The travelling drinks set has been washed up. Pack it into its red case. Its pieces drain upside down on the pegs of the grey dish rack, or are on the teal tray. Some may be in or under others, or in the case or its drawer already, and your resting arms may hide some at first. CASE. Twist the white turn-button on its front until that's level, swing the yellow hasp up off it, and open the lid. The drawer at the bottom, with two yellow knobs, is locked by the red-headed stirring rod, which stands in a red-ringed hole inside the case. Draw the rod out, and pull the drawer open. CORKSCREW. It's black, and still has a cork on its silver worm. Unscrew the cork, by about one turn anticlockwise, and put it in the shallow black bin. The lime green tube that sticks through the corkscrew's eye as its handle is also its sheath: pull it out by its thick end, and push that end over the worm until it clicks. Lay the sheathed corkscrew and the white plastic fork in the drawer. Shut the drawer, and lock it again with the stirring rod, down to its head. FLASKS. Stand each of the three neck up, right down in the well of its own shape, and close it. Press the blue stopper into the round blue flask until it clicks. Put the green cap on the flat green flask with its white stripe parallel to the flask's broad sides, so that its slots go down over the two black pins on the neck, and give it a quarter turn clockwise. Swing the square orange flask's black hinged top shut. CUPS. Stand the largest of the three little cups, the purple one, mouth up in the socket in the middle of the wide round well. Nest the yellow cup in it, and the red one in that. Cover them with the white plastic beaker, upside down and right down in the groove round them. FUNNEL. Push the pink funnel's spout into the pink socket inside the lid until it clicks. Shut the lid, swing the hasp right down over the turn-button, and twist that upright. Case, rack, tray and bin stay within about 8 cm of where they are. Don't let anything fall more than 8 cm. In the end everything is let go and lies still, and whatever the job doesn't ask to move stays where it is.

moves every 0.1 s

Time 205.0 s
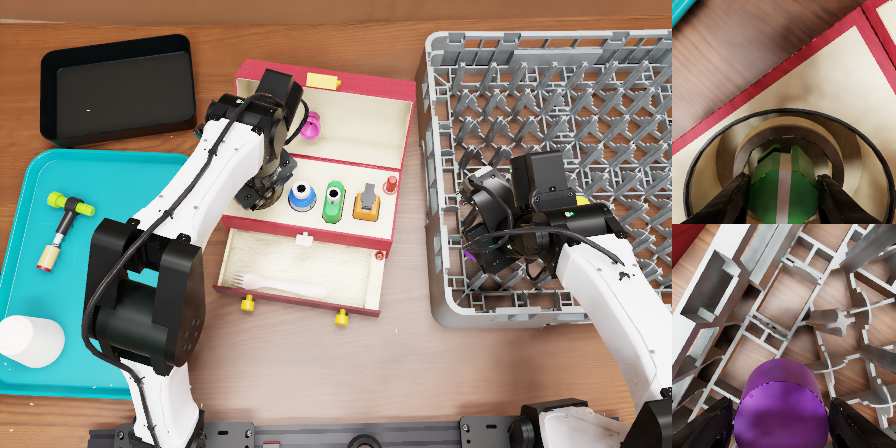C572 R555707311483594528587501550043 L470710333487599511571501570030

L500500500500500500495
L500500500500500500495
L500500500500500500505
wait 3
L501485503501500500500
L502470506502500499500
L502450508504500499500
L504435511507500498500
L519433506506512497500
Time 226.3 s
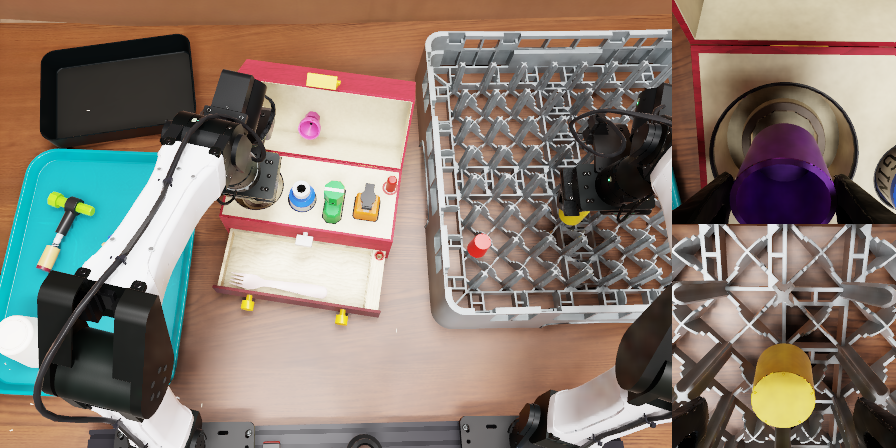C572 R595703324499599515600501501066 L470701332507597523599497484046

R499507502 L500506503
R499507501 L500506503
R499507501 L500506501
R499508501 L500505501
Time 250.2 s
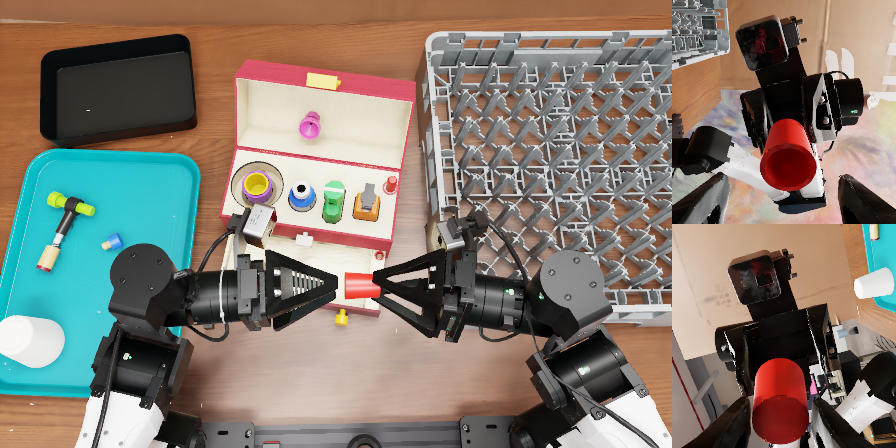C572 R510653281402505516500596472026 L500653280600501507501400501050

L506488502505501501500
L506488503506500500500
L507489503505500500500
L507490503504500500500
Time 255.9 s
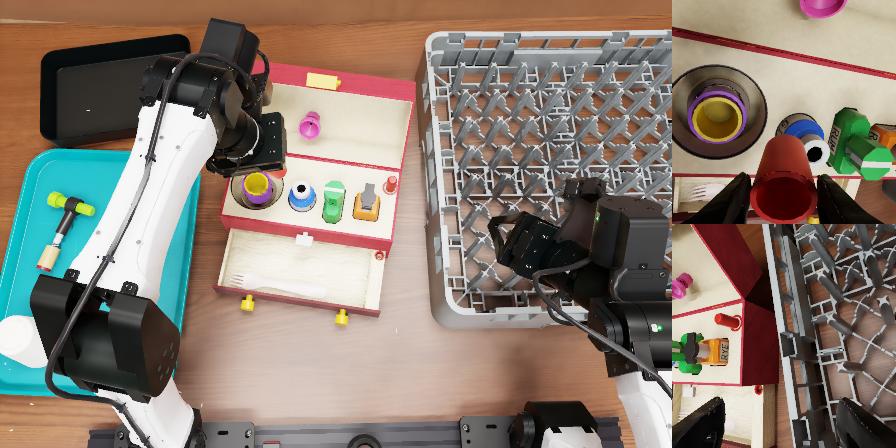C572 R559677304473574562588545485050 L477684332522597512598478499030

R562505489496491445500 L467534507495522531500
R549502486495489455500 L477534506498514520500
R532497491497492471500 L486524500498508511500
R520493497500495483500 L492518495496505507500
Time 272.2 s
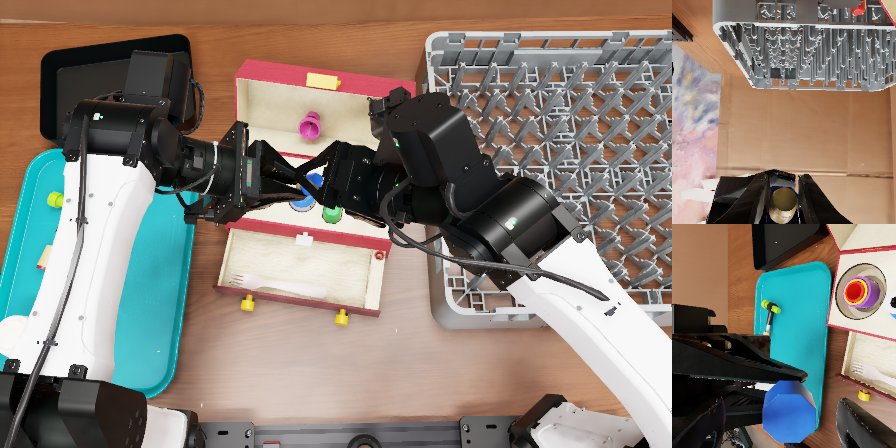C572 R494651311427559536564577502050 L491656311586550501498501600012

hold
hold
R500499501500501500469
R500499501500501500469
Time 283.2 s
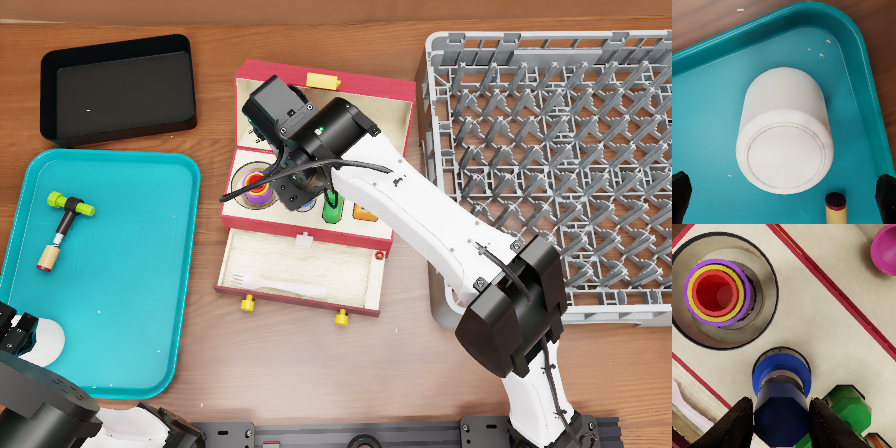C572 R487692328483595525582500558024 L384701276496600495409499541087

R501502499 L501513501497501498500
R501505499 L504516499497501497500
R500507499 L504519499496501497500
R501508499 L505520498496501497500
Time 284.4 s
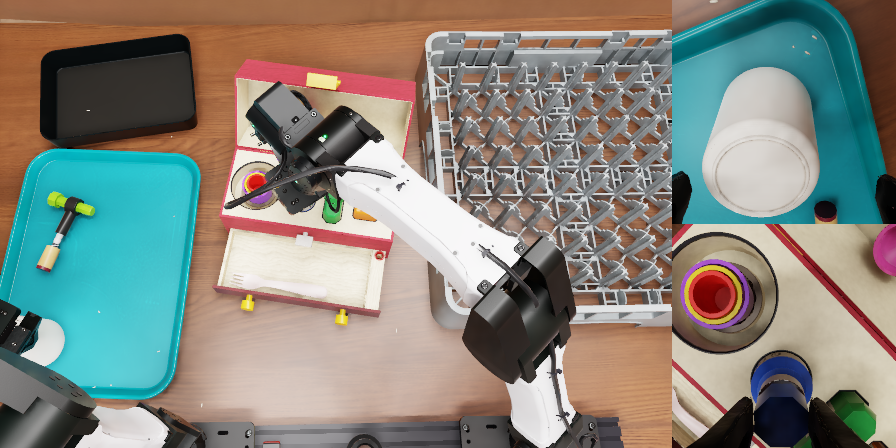C572 R487694328481595526582500558024 L382706278493600497409495541087

R500509499 L510524493495501495500
R500509499 L509521493495501495500
R500509499 L510519493495501495500
R500509499 L509517493495501495500
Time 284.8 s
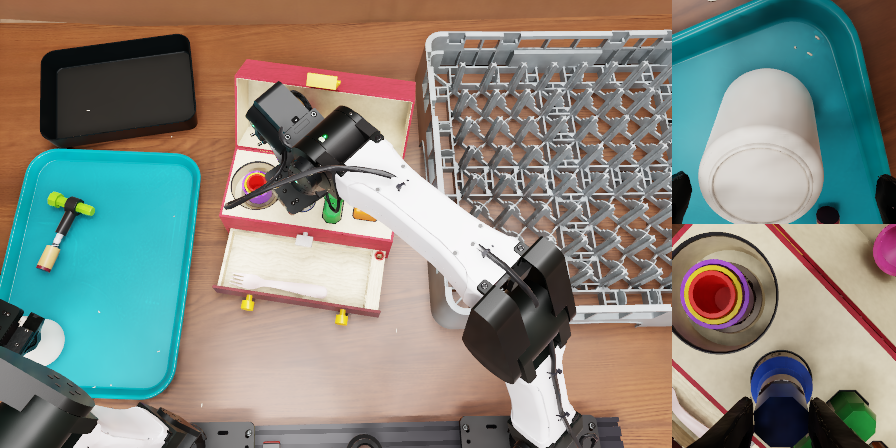C572 R487694328481595527582500558024 L382708278494600497409496541087

R500508499 L509517493495501495500
R500508499 L509517493495501495500
R500508499 L509517493495501495500
R500508499 L507513494496501496500
R500508499 L504507497497501498500
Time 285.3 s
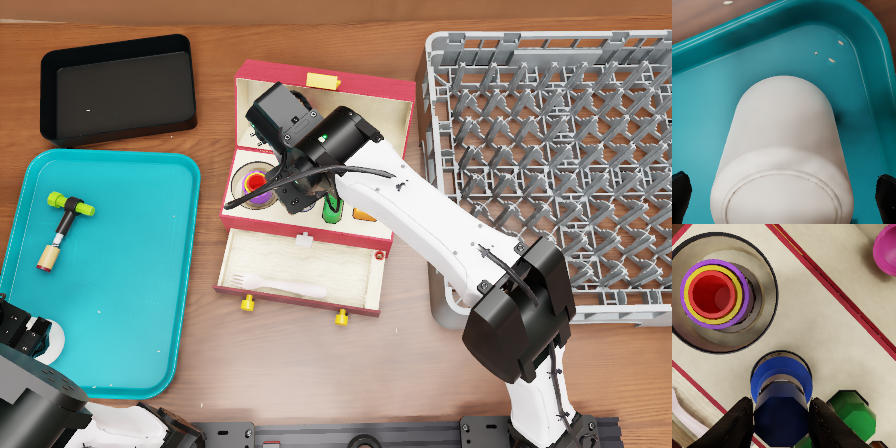C572 R487694328481595527582500558024 L384711276498600493409501541087

R500508499 L501502499
R500508499
R500508499 L501501499499501500471
R500508499 L501500499500501500471
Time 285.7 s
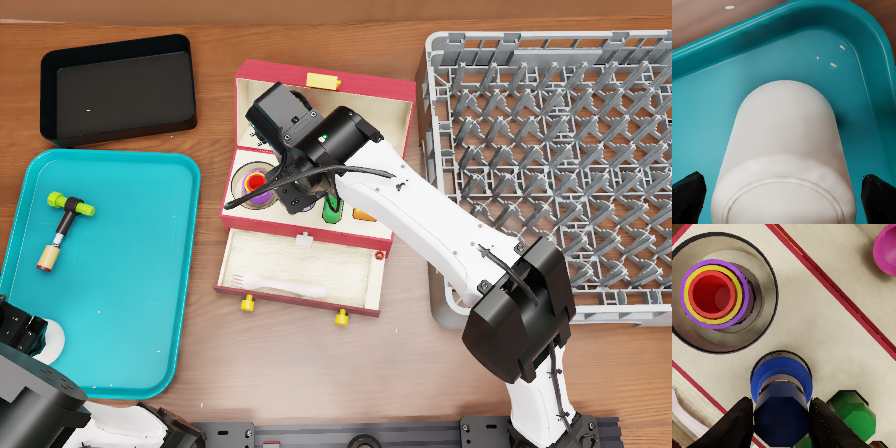C572 R487694328481595527582500558024 L384712276498600492409501541068

R500508499 L501500500500500500485
R500508499
R500508499
R500508499
R500508499 L500500500500500500506
R500508499
R500508499
R500508499
R500508499
R500508499
R500508499
R500508499
R500508499498500499518 L497484502501500502500
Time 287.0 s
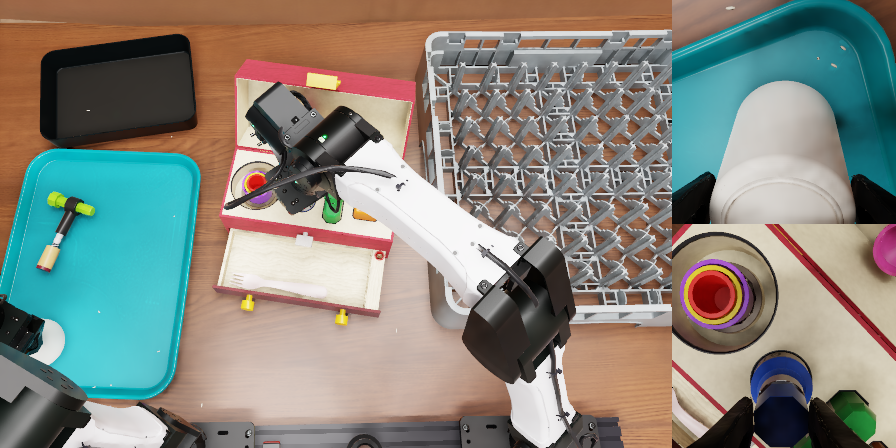C572 R487694328481595527582500558024 L384712276498600492409501541062

R500508499498500499518 L494469505502500504500
R500504499498500499510 L493449505503500505500
R500494500 L489432508505500508500
R500476501502500503500 L495433523507513509500
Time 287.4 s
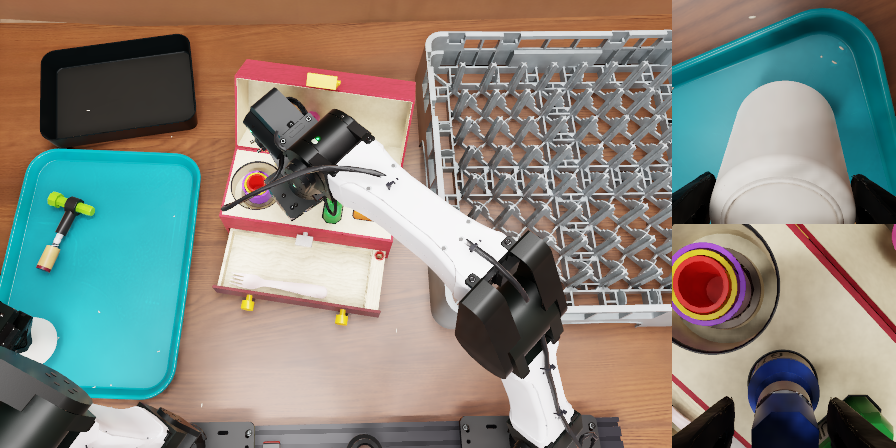C572 R487698327484596523581499558041 L385700276499600491409503542062

R499462502503500504500 L502443538508526509500
R499454502504500504500 L515462552507541506500
R498451503505500505500 L523474558506550503500
R518461508504504504500 L531479559505554502500
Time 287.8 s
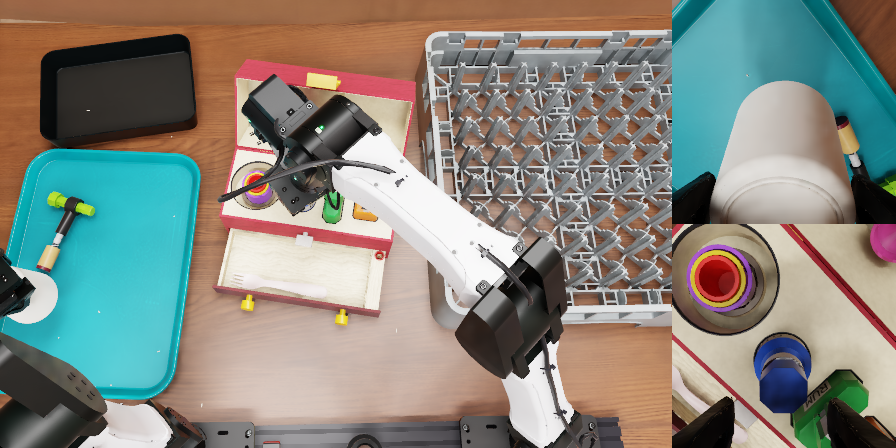C572 R488691326485596523581499558041 L389691289492600497429497570062

R537469513504508504500 L535482560505556502500
R559464513505511505500 L539482557505557502500
R574455513508513506500 L542480556506558503500
R577450507510513508500 L546475553507558505500
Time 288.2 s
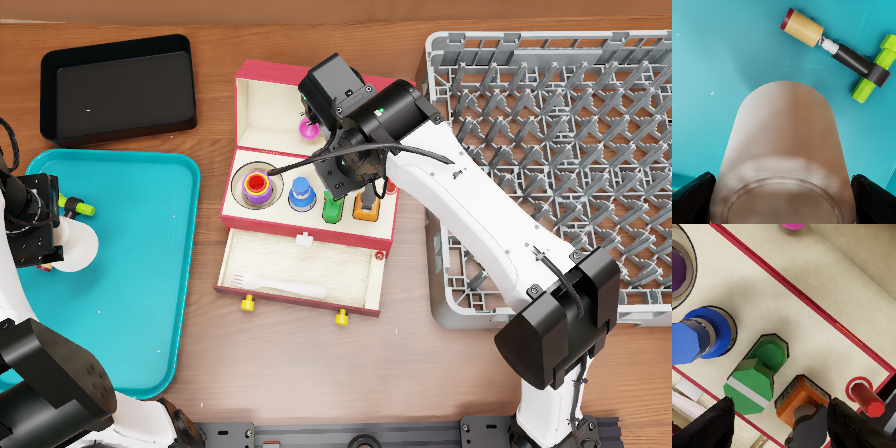C572 R507684330487596526589500546041 L405687309491599506489493599062

R576453499510513507500 L550472551508558506500
R576463490510512506500 L555471546508558506500
R575470485510512506500 L558470543509558507500
R575477476509513505500 L563473537509558507500
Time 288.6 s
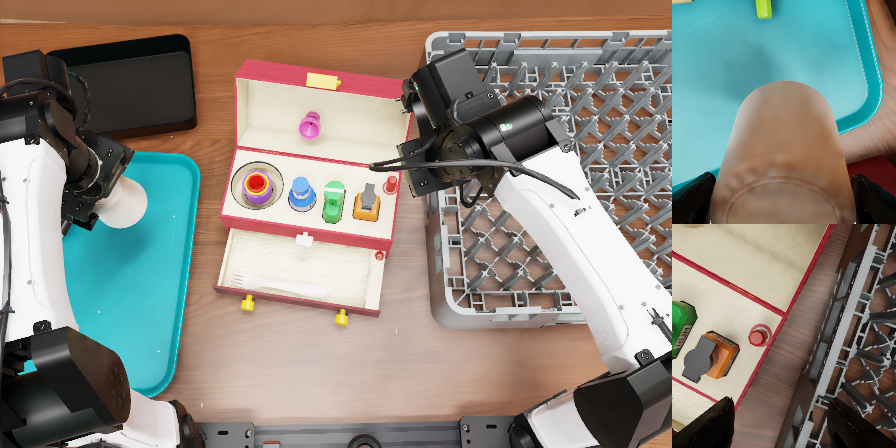C572 R533675326488593536595501530041 L424681322492598517549489587062

R573480472510513504500 L566474534508558507500
R570487465511514503500 L569478530508558506500
R568492461511514502500 L571481527507558506500
R564501456511515500500 L573489521505558507500
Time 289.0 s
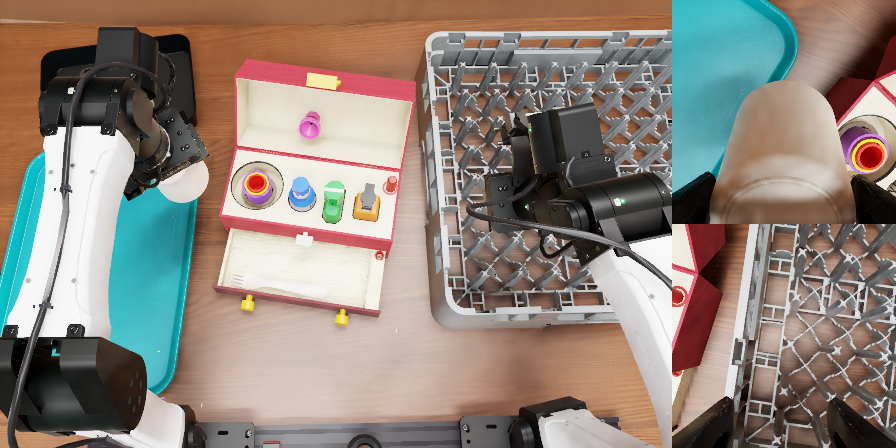C572 R558674314494589545599501511041 L448677329498597523590492542062

R561507454512516499500 L574493518504558508500
R545511460510513499500 L562503510503550507500
R531510468508509499500 L549511505502542505500
R515505483506504499500 L529518503501526503500
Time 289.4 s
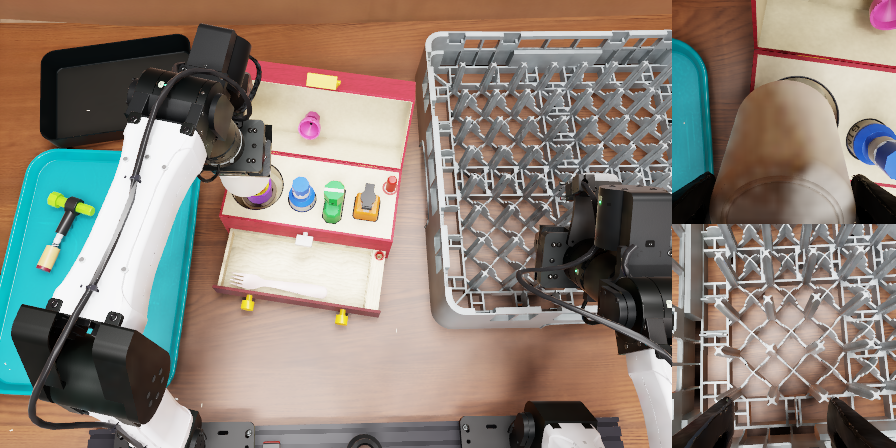C572 R573679300503585553600500494041 L468680331504597524600498492062

R506500493504501499500 L514527500499515501500
R502496499504499499500 L505520500499507500500
R502496500503499499500 L503509500499504499500
R502495500503499500500 L503499502
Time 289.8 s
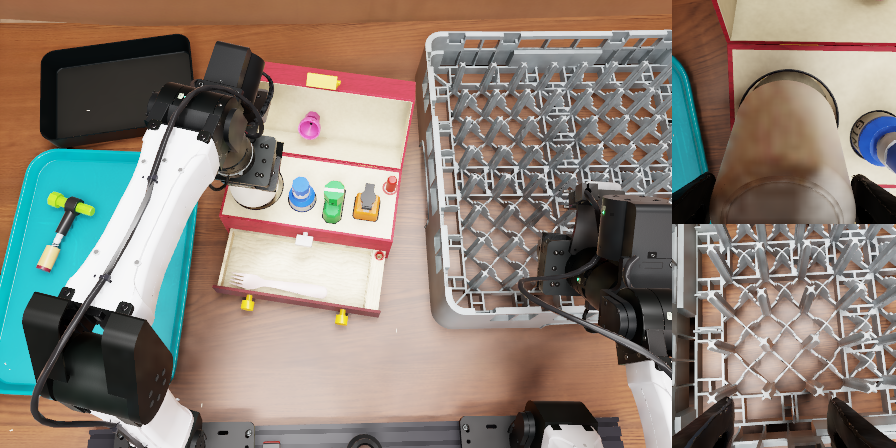C572 R573679299503585553600500494041 L469687330504597522599500484062

R502495500503499500500 L503498503
R501495500 L503498503
R500497500 L503498503
L503498502
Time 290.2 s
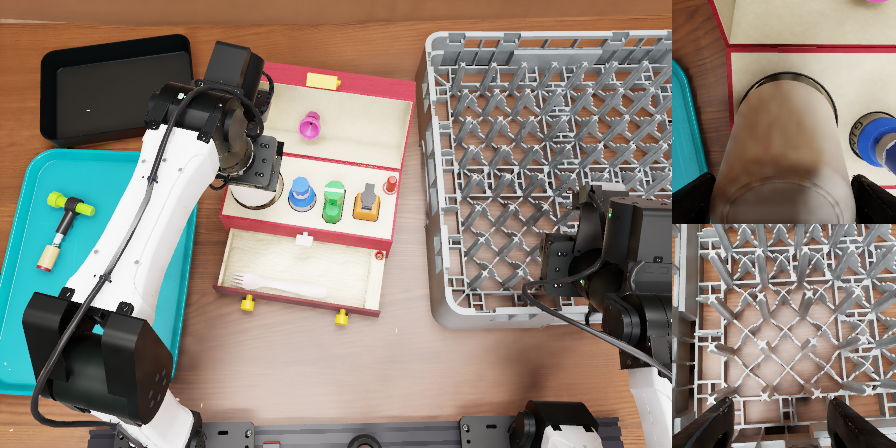C572 R574678299503583555600500495041 L470687331504597522599500483062

L503498502
L502498502
L502498502
L501498502
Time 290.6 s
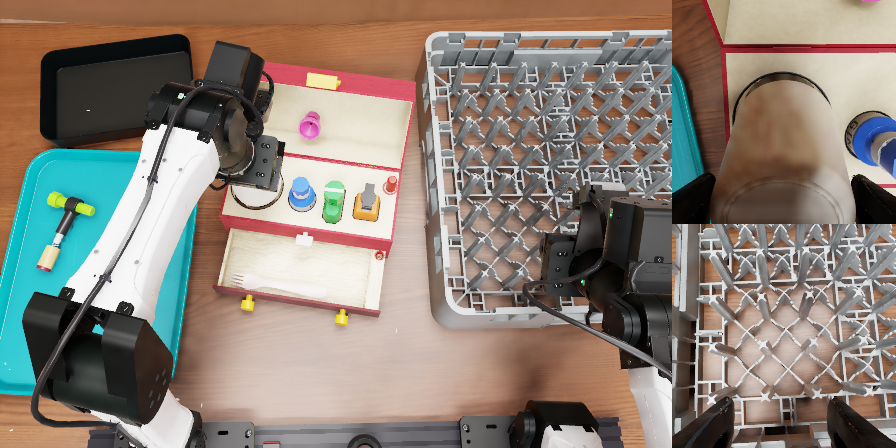C572 R574678299503583555600500495041 L470687330505597522598498482062

L501498502
L500498502
L500498502
L500497502
L500497502
L500497502
L500498501
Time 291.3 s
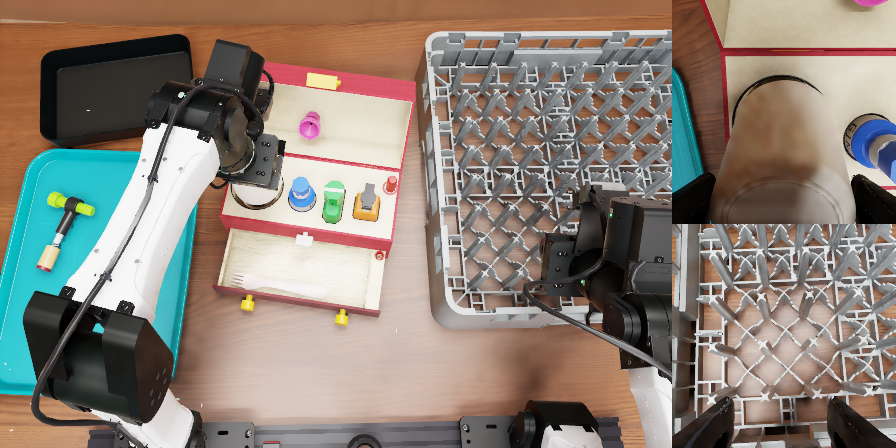C572 R574678299503583555600500495041 L470687331506597523598498482062

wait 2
L500502501
L499505502
L499508503
L499511501
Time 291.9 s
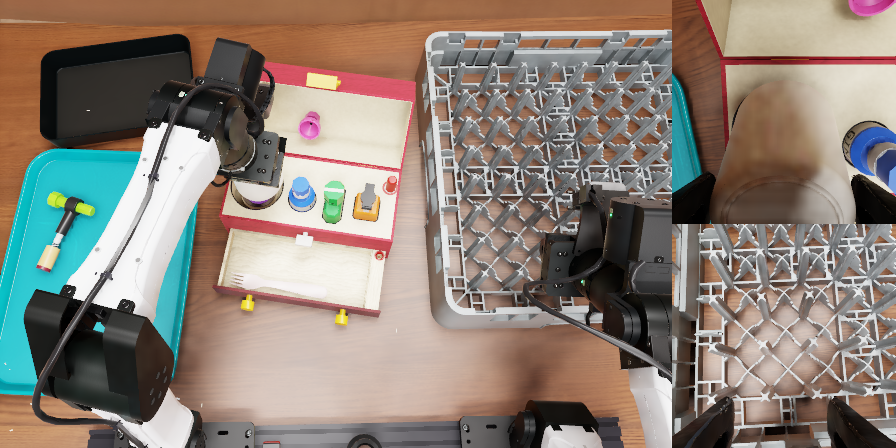C572 R574678299503583555600500495041 L471687333506597525598498482062

L498513498
L496513492497500501500
L495513487496500501500
L495511486497500501500
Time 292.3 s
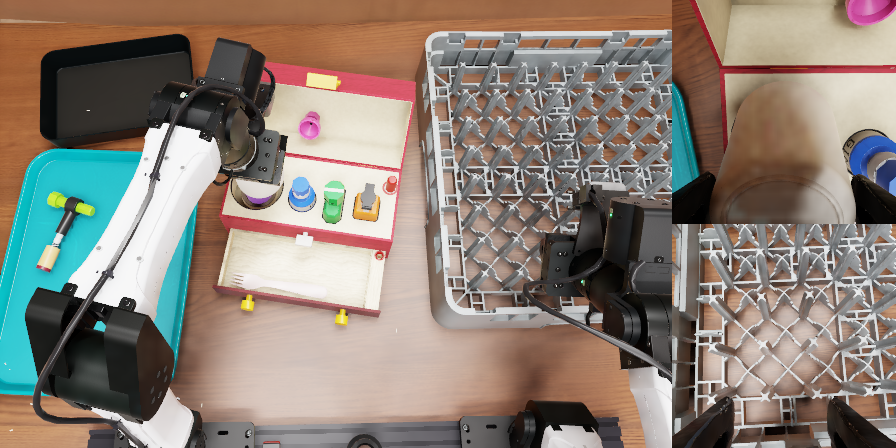C572 R574678299503583555600500495041 L471687333507596526598498482062

L494513483496499501500
L494515482496499501500
L494515484496499501500
L494518484495499502500
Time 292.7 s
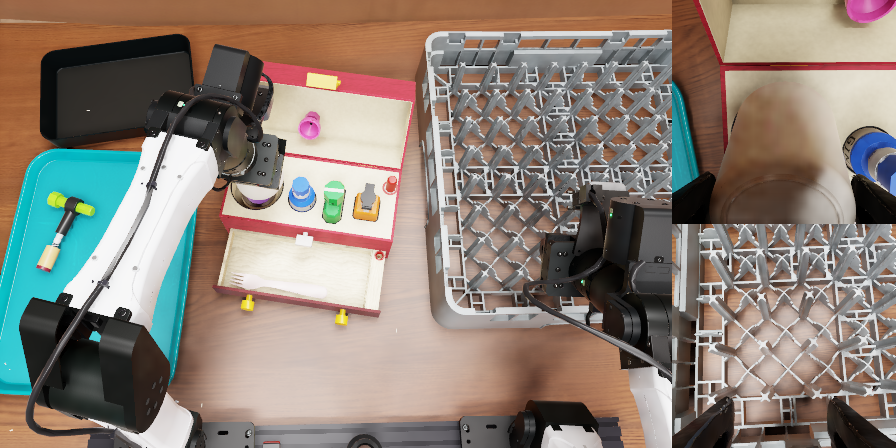C572 R574678299503583555600500495041 L471687333507596528598498482062

L495521485494499502500
L495523485494499502500
L495525487491499502500
L495526488489499503500
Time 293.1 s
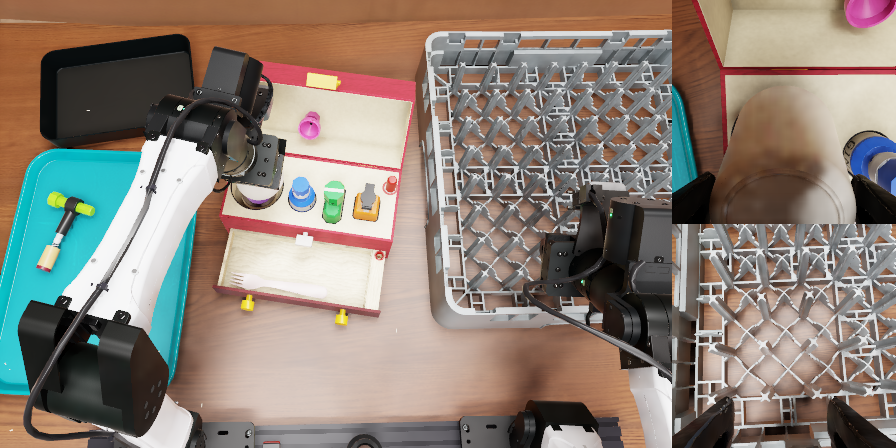C572 R574678299503583555600500495041 L471687333507595530598498482062

L496527490487499503500
L497528493487499503500
L497528492487499503500
L497529491485499504500
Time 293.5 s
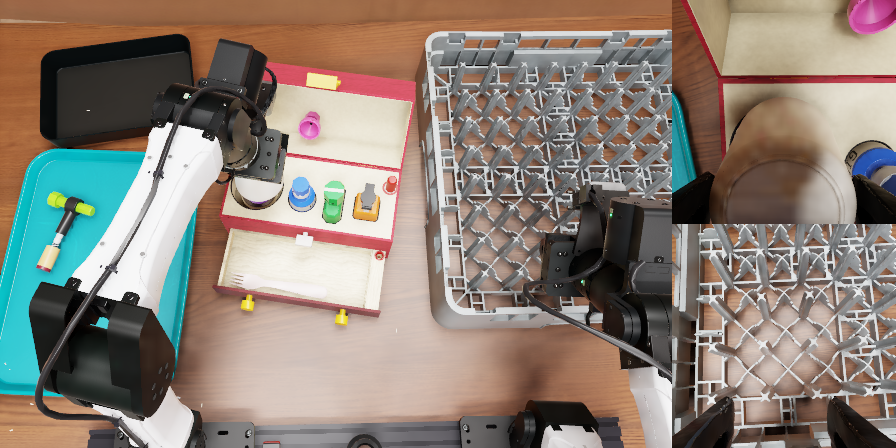C572 R574678299503583555600500495041 L471689335506597525598498482062

L497528491484500504500
L498525496486500503500
L500515499490500502500
L500507500492499501500
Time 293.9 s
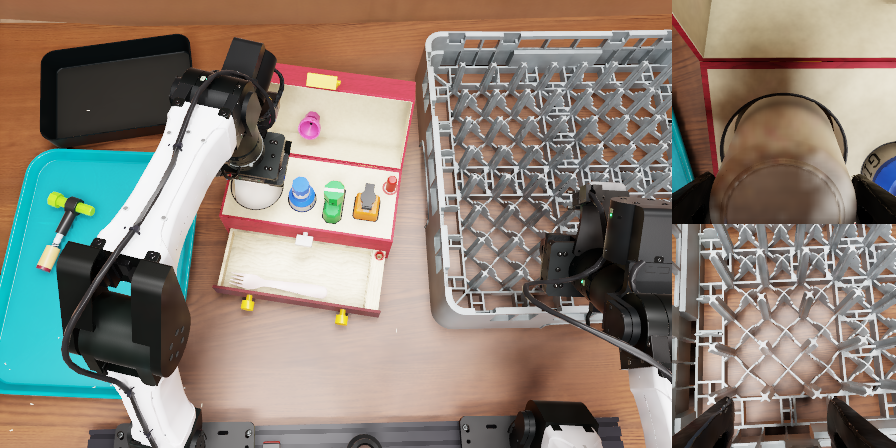C572 R574678299503583555600500495041 L471696335502599512598500482062

L500506500493499501500
L500506499494499501500
L499506498495499501500
L499507497496499501500
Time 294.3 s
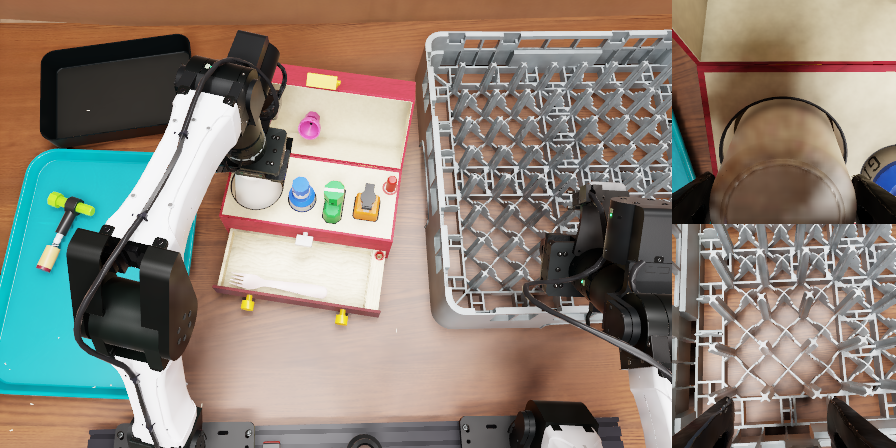C572 R574678299503583555600500495041 L471697335501600508598500482062

L499507496497500501500
L499507495497500501500
L499507495497499501500
L499507495496499501500
L498507495496499501500
L499507496497499500500
